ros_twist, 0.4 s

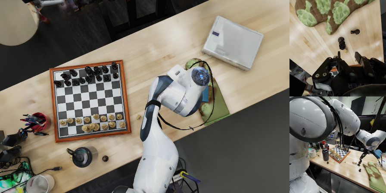R 459 -374 147, 6 15 -99, -88 48 1, 53. Camera 337 -167 1413, 13 -6 -99, -43 -90 0

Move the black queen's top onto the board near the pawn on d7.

twist: {linear: {x: 0.000, y: 0.001, z: -0.016}, angular: {x: 0.01, y: 0.00, z: -0.01}}
gripper: {position: 0.053}
